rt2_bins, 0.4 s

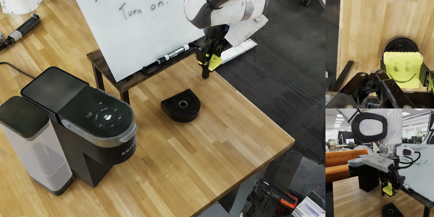R 490 -323 235, 3 0 -100, 17 98 1, 49. Camera 188 381 923, 36 -53 -77, -83 -56 0

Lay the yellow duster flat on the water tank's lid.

0 141 152 189 128 127 138 169
